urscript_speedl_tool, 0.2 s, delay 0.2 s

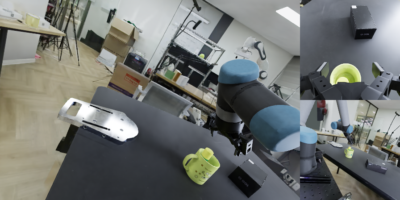R 383 165 415, 64 70 31, 51 -8 -86, 85. Camera 339, 18 33 93, 88 -48 0

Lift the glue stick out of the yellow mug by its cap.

speedl(in_tool([-0.022, -0.006, -0.009, 0.01, 0.04, 0.04]), a=5)
rq_move(0)
